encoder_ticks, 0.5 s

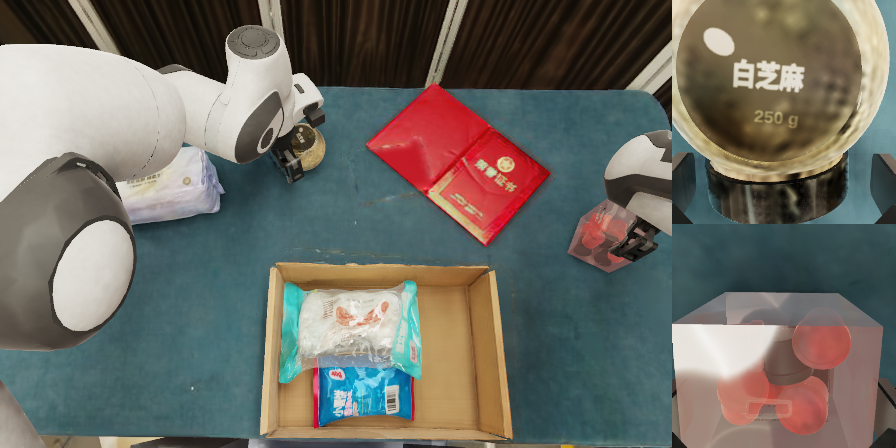R joints -13 15 -14 -133 9 149 35, 460 -500 94, 2 1 -100, -91 42 -1, 85. L joints 0 33 -13 -114 12 146 -12, 591 115 37, 0 0 -100, -81 -59 0, 85. Camera 160 -12 849, 35 1 -94, 5 -100 0
1895,2220,1884,530,2145,3741,2447,85,2049,2425,1904,750,2186,3709,1909,85

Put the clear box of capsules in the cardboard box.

1901,2234,1879,545,2133,3727,2465,85,2043,2442,1908,765,2190,3711,1903,85
